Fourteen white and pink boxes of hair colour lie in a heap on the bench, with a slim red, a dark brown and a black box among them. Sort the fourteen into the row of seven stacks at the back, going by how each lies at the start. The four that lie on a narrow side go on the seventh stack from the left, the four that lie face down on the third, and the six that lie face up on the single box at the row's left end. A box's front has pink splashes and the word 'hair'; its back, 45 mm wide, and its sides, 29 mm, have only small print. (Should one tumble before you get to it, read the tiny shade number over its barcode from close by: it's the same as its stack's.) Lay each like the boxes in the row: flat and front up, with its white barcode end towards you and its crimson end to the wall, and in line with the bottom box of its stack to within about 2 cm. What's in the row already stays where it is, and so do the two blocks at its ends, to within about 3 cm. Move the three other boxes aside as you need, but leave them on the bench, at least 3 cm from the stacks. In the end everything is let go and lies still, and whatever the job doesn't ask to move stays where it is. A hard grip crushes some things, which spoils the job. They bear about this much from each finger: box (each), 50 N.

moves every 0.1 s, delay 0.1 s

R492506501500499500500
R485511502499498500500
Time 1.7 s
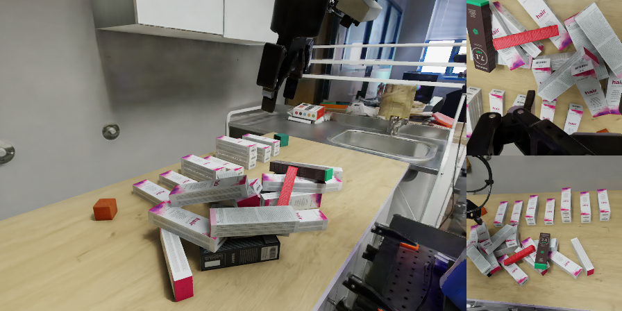C520 R519519363491597521445513417088e638441312

R466526505496489500492
R450539507493481499492
R436554508490473498490
R426562509486468497495
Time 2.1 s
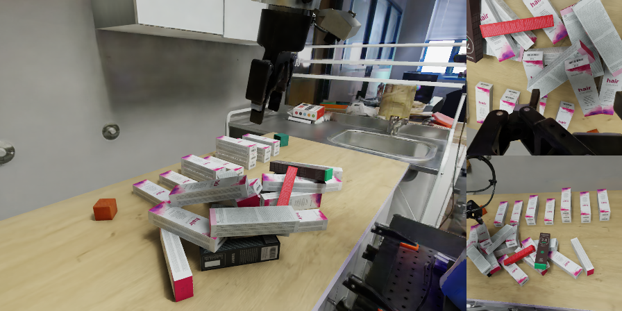C520 R512526364488598518454511412080e631439317

R430562508486470497495
R436559507487474497500
R452546504490482498500
R465533500493489500500
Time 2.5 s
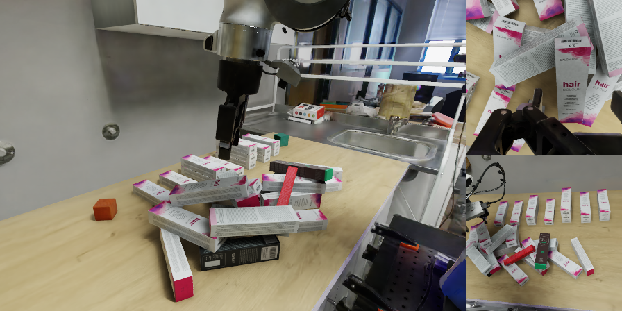C520 R495544367489599504481502402075e611436332

R477516498496494501500
R485503497497497501500
R491496497
R493493498
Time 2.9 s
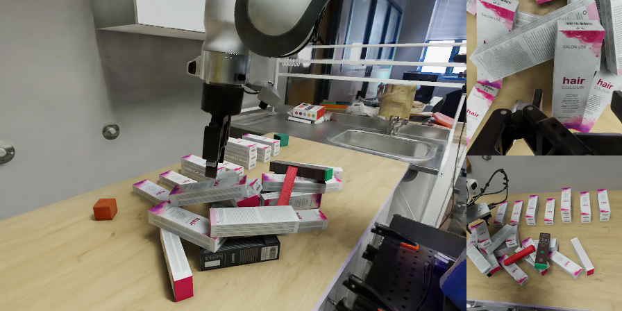C520 R490552368490599500487498401075e602438338

R495494498
R496495499
R497496499
R499498499
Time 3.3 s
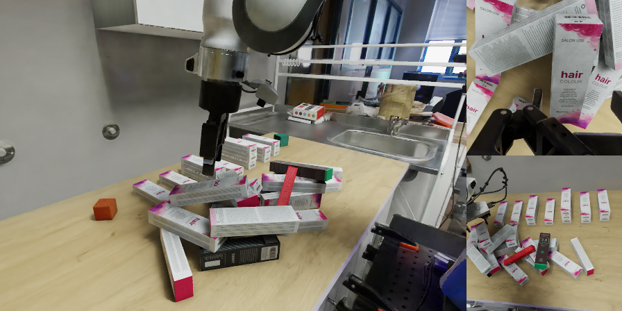C520 R488551367488599499488497401075e601438338

hold
hold
hold
hold
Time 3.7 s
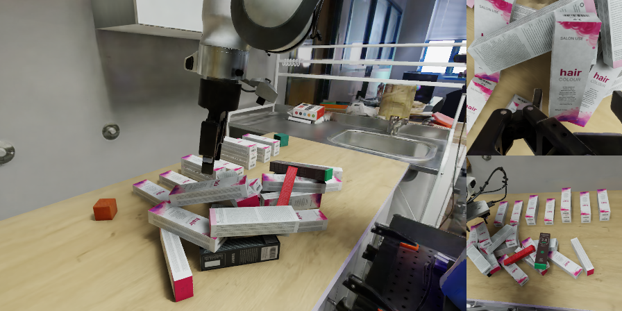C520 R488550367488599498488497401075e601438338

hold
hold
R498507501
R497514502
R496521502
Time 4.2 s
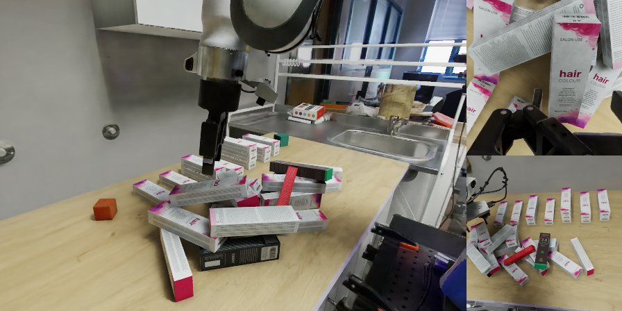C520 R488551367489599498488496401075e601438338

R494526502
R493528503
R494529503502500502500
R495526503503500502500
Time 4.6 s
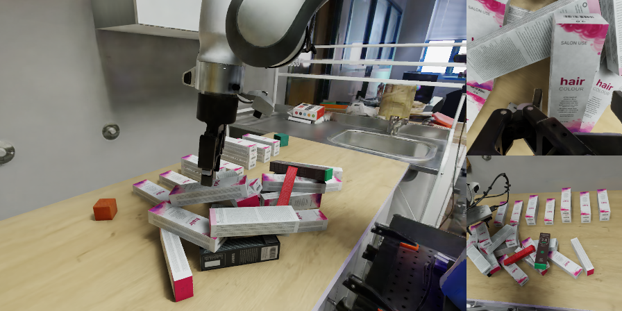C520 R488558367490599496488495401075e597439341

R496523503503500502500
R498517503504500502500
R500512503504500502500
R501507503504500502460
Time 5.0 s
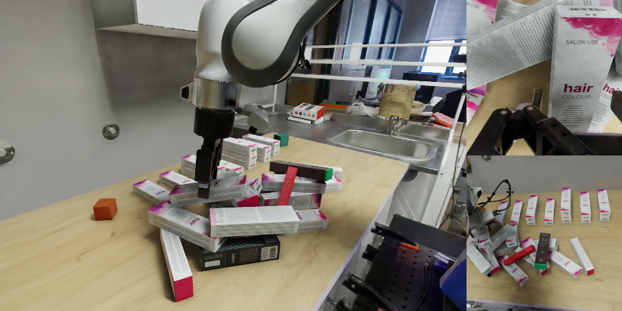C520 R486564366490599495488494401075e593441343

R502504503504501502460
R502502504504501502460
R502502503504501502460
R503502503504501501460
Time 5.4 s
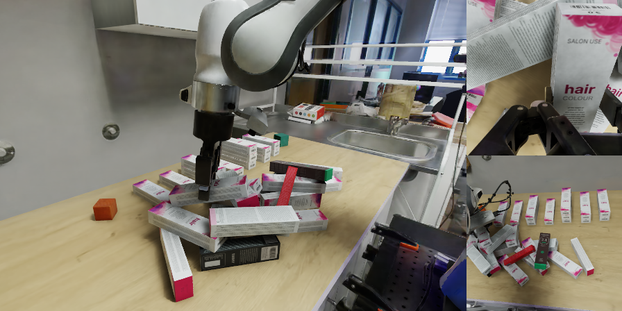C520 R486565367490599495488494401049e592441344

R503502503504501501460
R503502502503501501460
R504502502502501501460
R504501501
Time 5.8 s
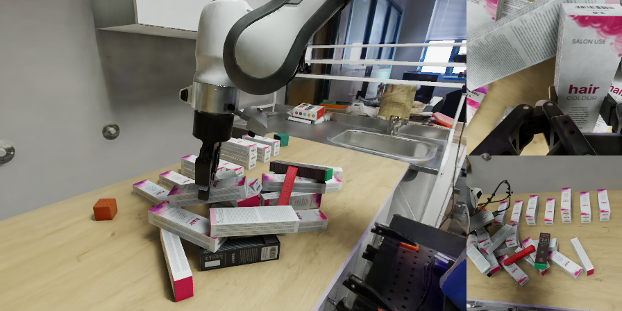C520 R485565367489599498488496401045e592441344

R504501501
R504501501
R504501501
R504495501
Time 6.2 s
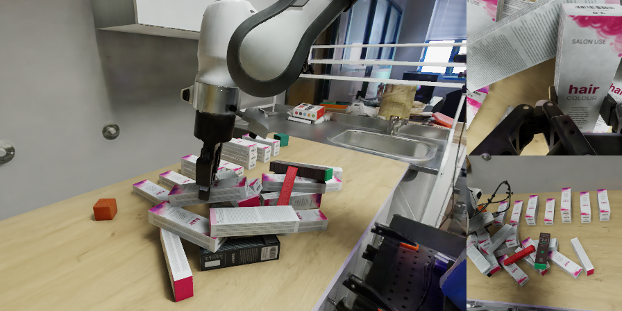C520 R485565367488599499487497401045e593441343

R503488501
R494480508500501500490
R485472515500503500490
R464473532502511503490
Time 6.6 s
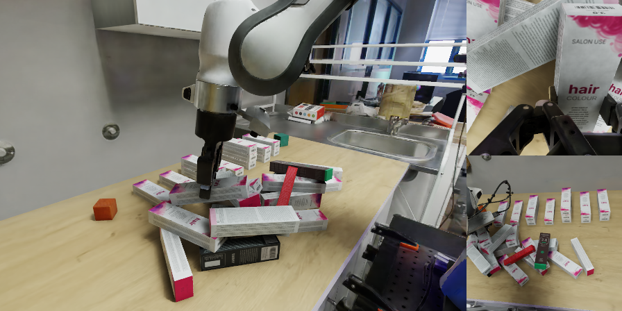C520 R486564368487599499487497401045e593440343

R444476546503518506490
R428488558504525509490
R417501564504528510490
R412516565504529511490
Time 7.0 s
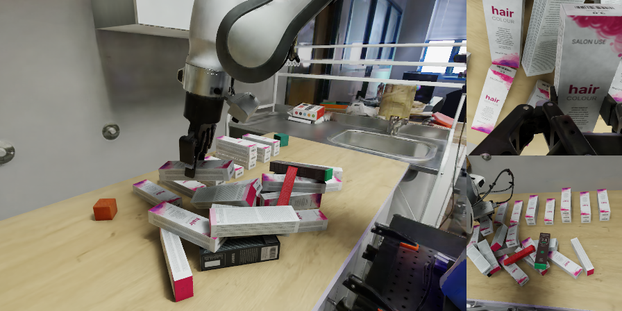C520 R476557380482598507469501405045e590442346

R410527562503529511490
R421537549503524510490
R432542539502520508490
R450537525501512506490
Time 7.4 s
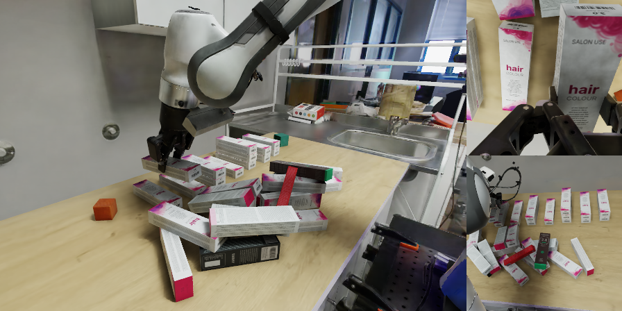C520 R457565397475595518444501417045e575452354

R463529516501507504490
R473514510501504502490
R479503507
R482496505
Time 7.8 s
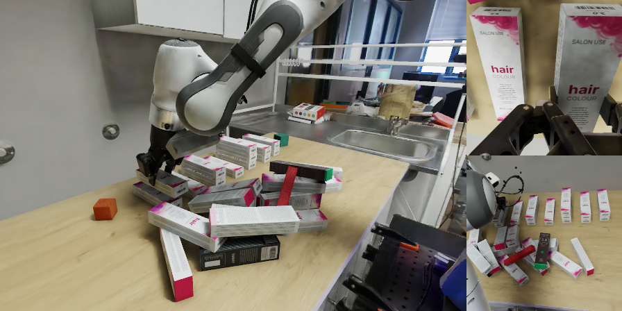C520 R450575401474595520438499422045e566460357

R485494504
R487495504
R489497503
R493500502
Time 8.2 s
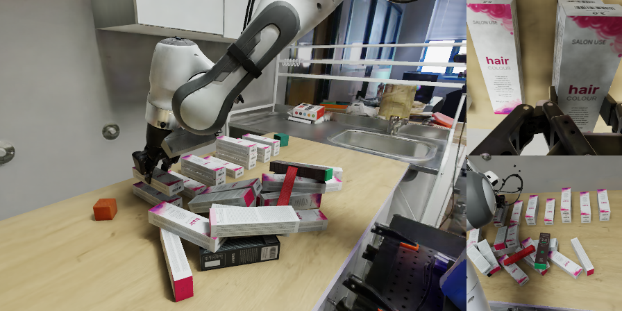C520 R448573402473594521437499422045e565461357

R497501501
hold
hold
hold
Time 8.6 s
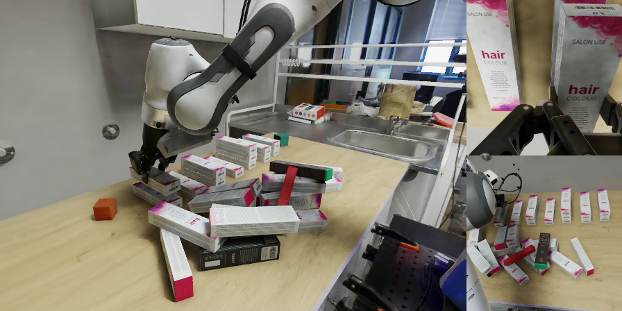C520 R446574403473594521437500422045e564462357

hold
hold
hold
hold
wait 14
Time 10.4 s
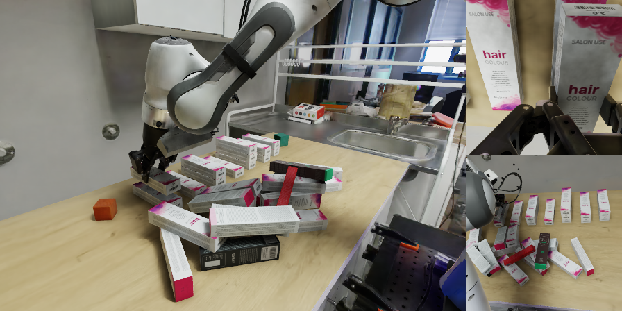C520 R446574403474594521437500422045e564462357

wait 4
R496505502
R493509504499499500490
R493514505
R492518506
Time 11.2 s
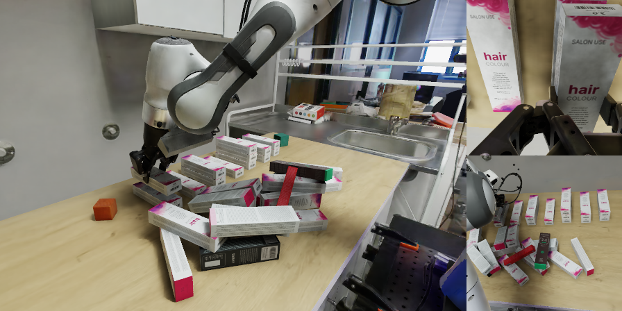C520 R447574402474594521437500423045e564462357

R491520506
R490520506
R489517507
R488513508
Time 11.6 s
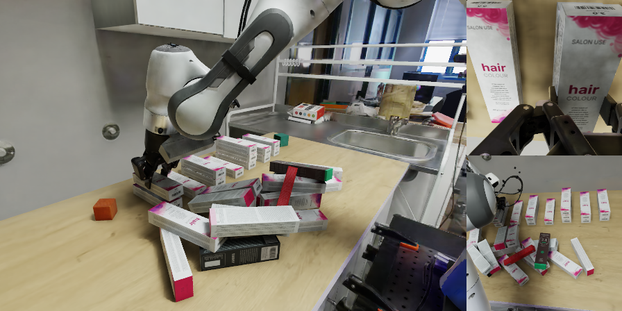C520 R448578402476595520437500423045e563463358

R487509508
R487506508
R486505508500499502520
R486505508500499502520
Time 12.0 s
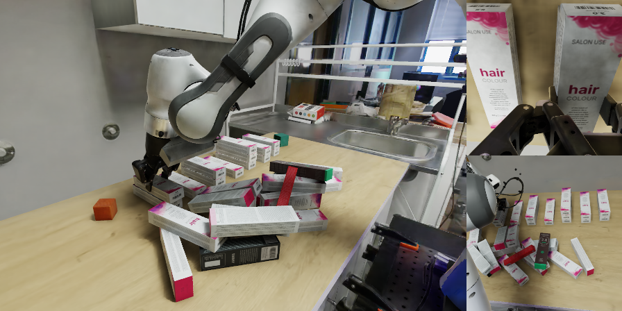C520 R448579402476595520437500423045e562464358

R488505507500499502520
R492505505500499501514
R496505502500499501505
R498503499
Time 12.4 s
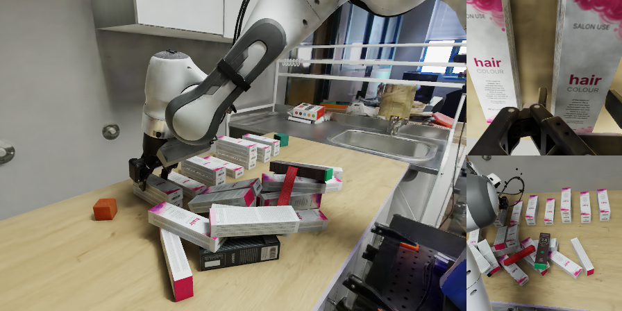C520 R445580404474594520437499422065e561466359

R500500498
R501498498
R502497498
R502498498
R502498498
R503498498
R504492498
R505486497
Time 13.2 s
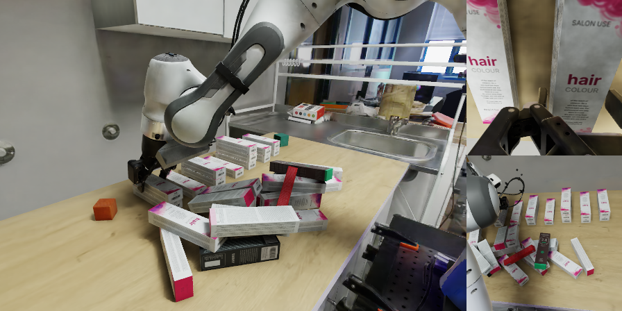C520 R444581404473594520438499422065e560466359

R509472496
R514459495
R537456499496500495500
R559456504493500491500
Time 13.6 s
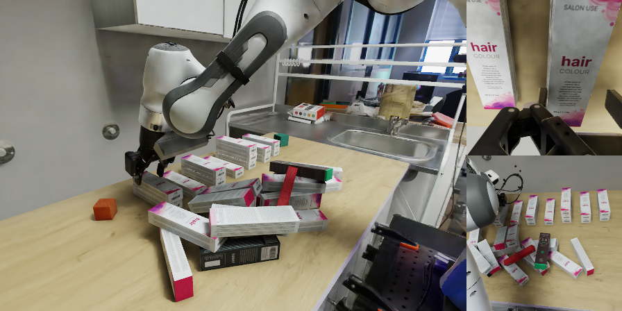C520 R443574404472594520438498422065e563463359

R582463510486499485500
R597470515481499481500
R603476516477498478506
R604481516475498477506
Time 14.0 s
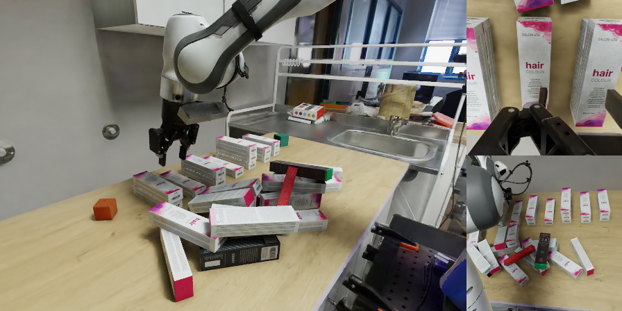C520 R462563408485599506438495422066e574455360

R601485515474498477507
R596487515474498477500
R591488517474498478500
R589489519474498478500
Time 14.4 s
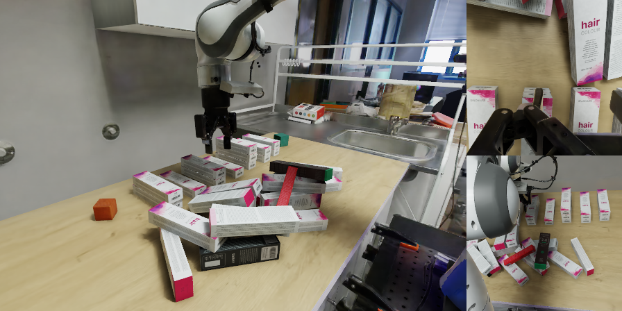C520 R494558414509597479438489422074e582452365

R585493520475499478500
R581497521476500479500
R570502518482500483500
R561506515487500487500
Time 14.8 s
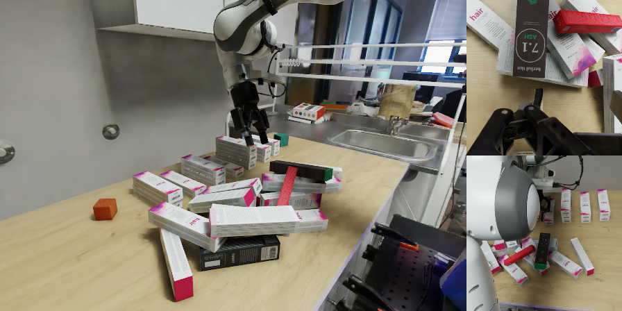C520 R521555418528585456437482425074e584454372

R545508509494500491500
R533508505498500493500
R522505502501500494500
R517503501502500494500
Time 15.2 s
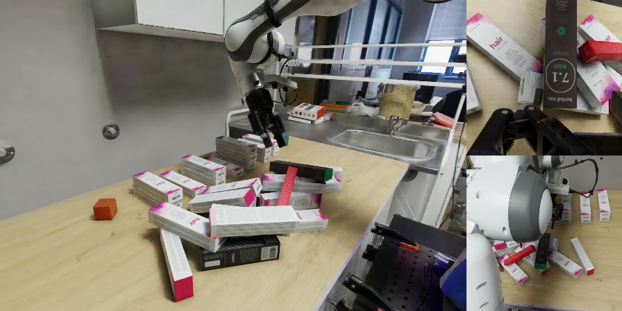C520 R532558420532578447436477427074e585457377

R514501502503500495500
R513500503503500495500
R513500504503500495500
R513500504503500495500
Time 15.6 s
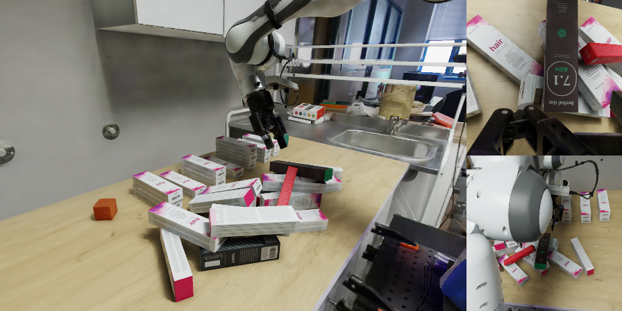C520 R533558420533578447436477427074e585457377

R511499503503500495500
R508498501502500496500
R504498500502500498500
R502498499
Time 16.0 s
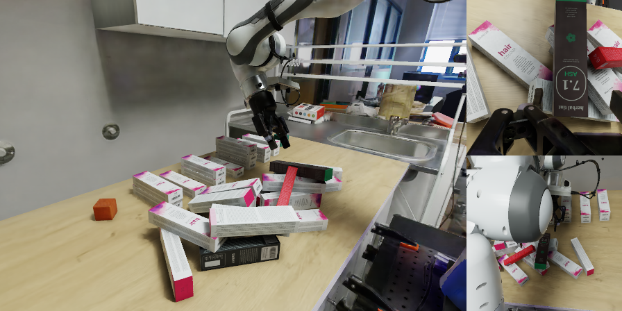C520 R536559421536578448435481426074e585456377

R500498499
hold
hold
hold
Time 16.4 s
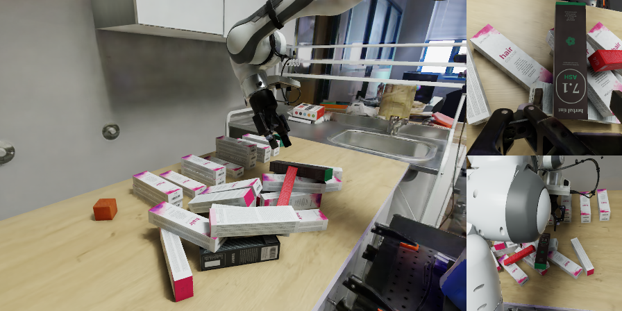C520 R536558420536578449435482426074e585456376

R499502501
R499502501
R499502501
R499502501
R499502501
R499502501
R499502501
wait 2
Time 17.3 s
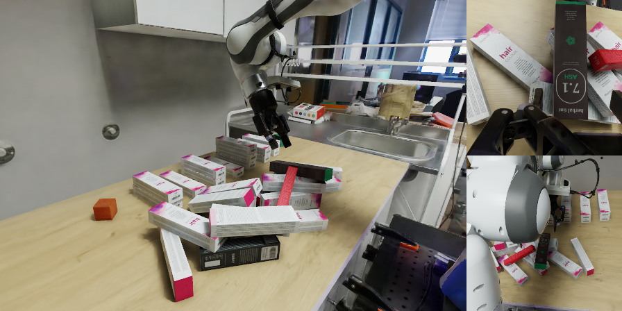C520 R536558420536578449435482426074e585456376

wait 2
R501505497
R502510494499501500500
R504515491
R505517489
R506518487
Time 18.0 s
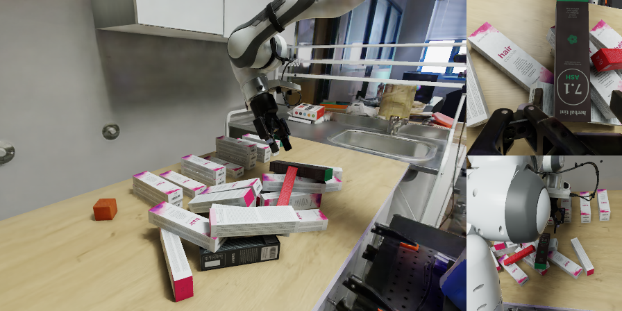C520 R537561419536578449435482426074e585456376

R506517486
R507515486
R507512486
R506509487
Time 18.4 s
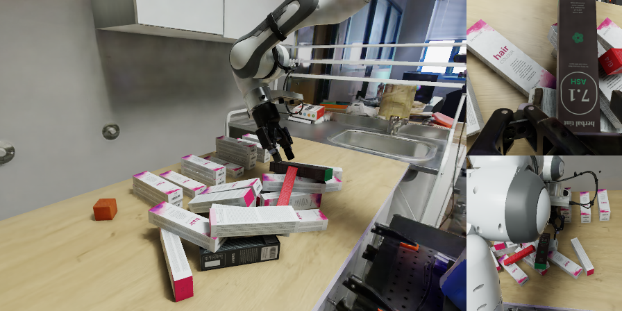C520 R539567417537578449435482426074e586456375

R505506488
R503503490
R502500492
R500498494500501501460
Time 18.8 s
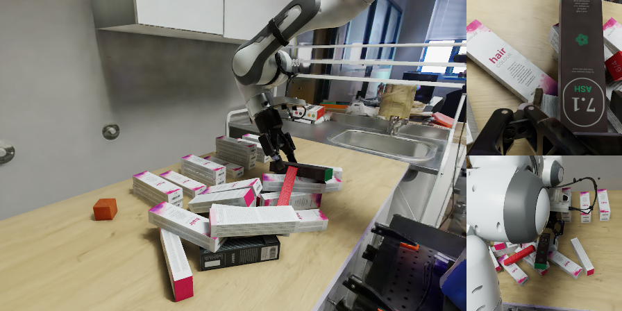C520 R541571414537577449435482426074e586455375

R499496495500501501460
R499496496500501501460
R498496496500501501460
R498496496500501501460
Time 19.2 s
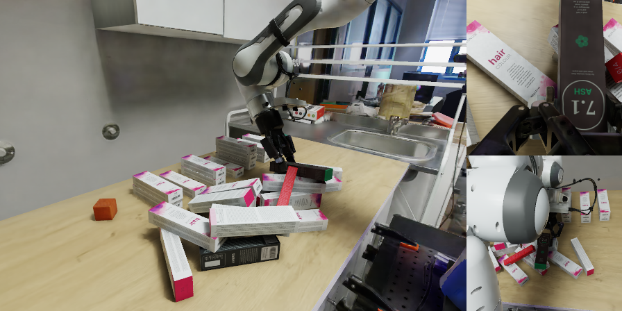C520 R541571414537578449435482426048e586455375

R498497496499501501460
R498497496499501500460
R498498497499501500460
R498498498
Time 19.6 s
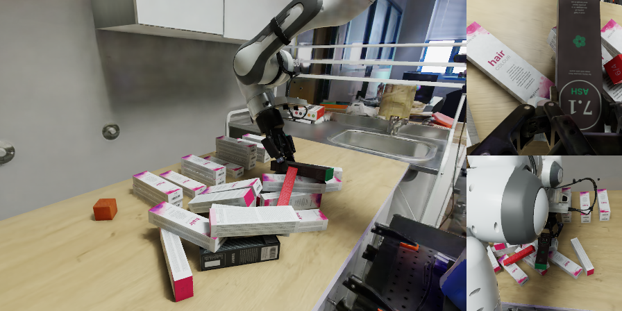C520 R541570414537578449435482426043e587454374

R498499498
R499499499
hold
R500493501
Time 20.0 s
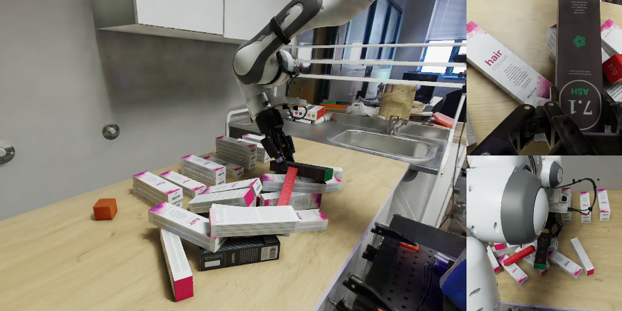C520 R541570413536578449435482426043e587454374

R500487503
R505477511
R509470520500499500490
R522474541503495500490
R535481560505491501490
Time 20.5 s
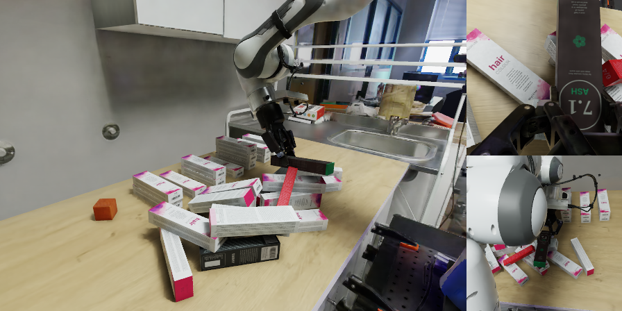C520 R541565415536578449434482427043e588453373

R548493575507486500490
R554501582508483500490
R555510585509481500490
R553517586509480501490
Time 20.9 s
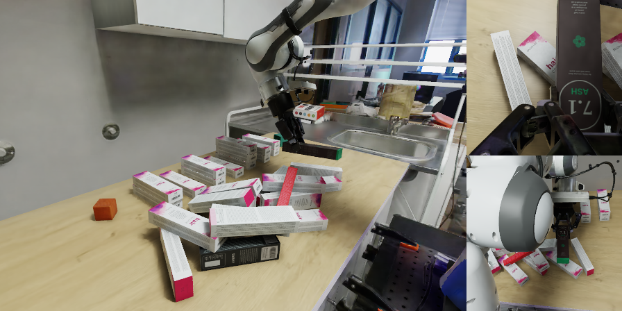C520 R554561433540582459442488419043e591452375

R549525583509480500490
R547532581509481500490
R537540568507484499490
R530545556505486499490
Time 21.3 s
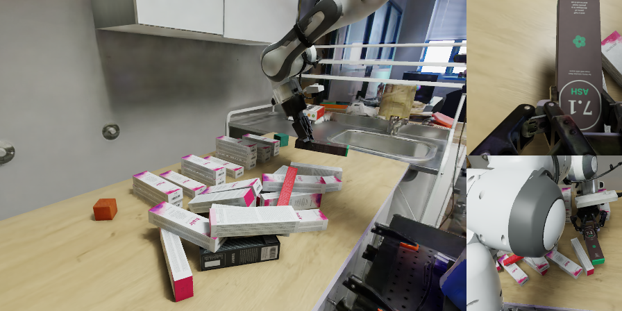C520 R569567454544586474456496410043e593454378

R518540538503490499490
R510534527501492499490
R505521519500494498490
R503511516500494498490
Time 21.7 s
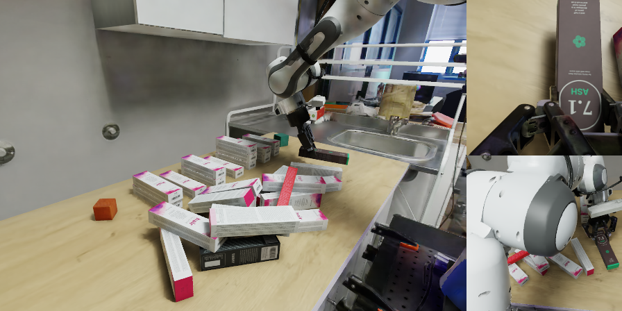C520 R574577463545587480461498408043e593458383

R503505516501495498490
R503503516501495499490
R503503515501495499490
R503504514501495499490
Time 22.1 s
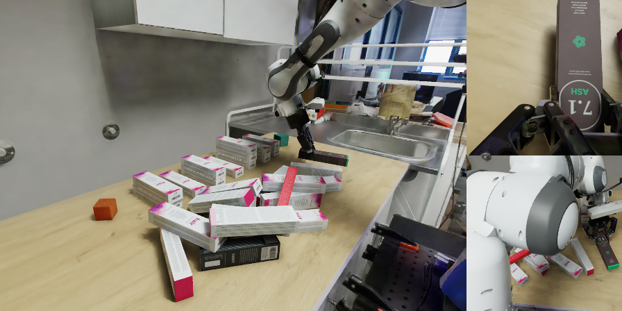C520 R574579463545587480462499408043e593459384

R503504512500496499490
R502505509
R502504506
R501502503
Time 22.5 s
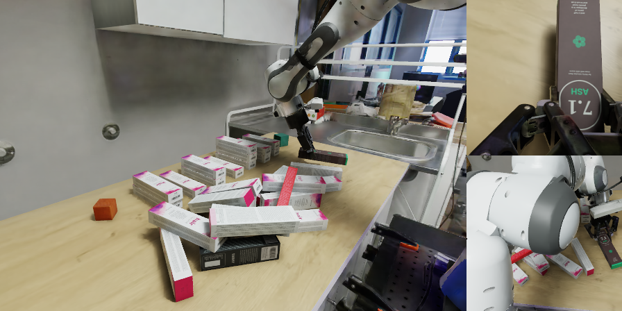C520 R575579466546587482466499406043e592460385

hold
hold
R500498498
R500498498
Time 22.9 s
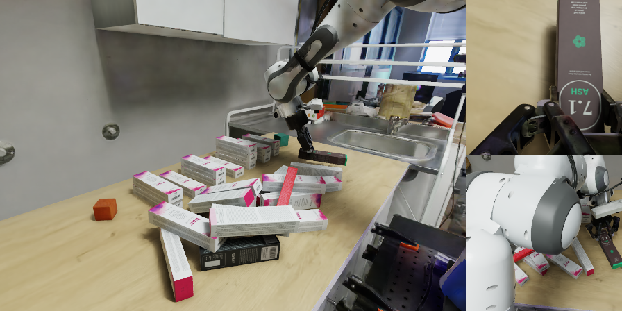C520 R575580467546587482466499406043e592461386

R500498497
R500498497
R500498497
R500498497
R500498497
R500498497
R500498497
R500498497
R500499497
R500499497
R500500497
R500500497
R500500498
